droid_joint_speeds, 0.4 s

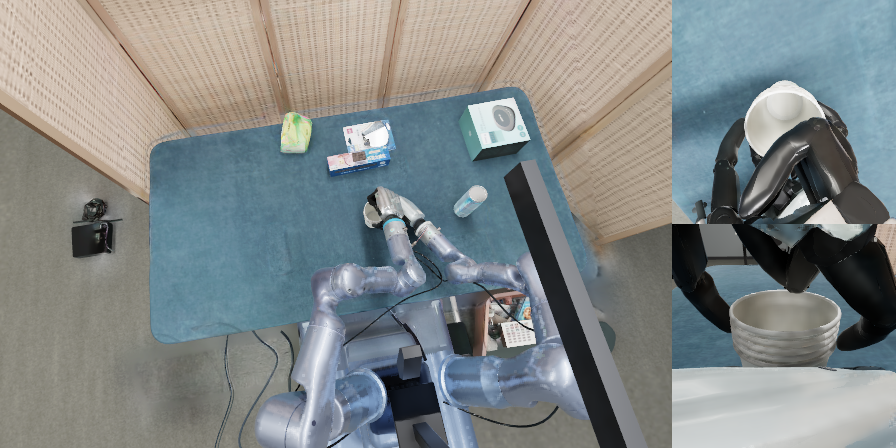R joints 46 -110 17 -57 -64 42 29, 459 -40 49, 3 97 -23, 100 -3 0, 62, tips -22 84 129, -34 134 143, -36 73 93, -45 82 72, -60 80 61. L joints -105 -115 -22 -60 -24 71 95, 458 -32 91, 0 0 -100, 94 -33 0, 73, tips 33 78 131, 46 140 137, 41 79 82, 52 86 67, 65 83 53. Camera 139 135 1113, 28 -4 -96, -15 -99 -1

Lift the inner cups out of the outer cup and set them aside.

[0.00, 0.00, 0.00, 0.00, 0.00, 0.00, 0.00, 0.45, 0.000, 0.000, 0.000, 0.000, 0.000, 0.000, 0.000, 0.000, 0.000, 0.000, 0.000, 0.000, 0.000, 0.000, 0.000, -0.01, 0.02, -0.01, -0.03, -0.01, 0.02, 0.01, 0.33, 0.000, 0.000, 0.000, 0.000, 0.000, 0.000, 0.000, 0.000, 0.000, 0.000, 0.000, 0.000, 0.000, 0.000, 0.000]
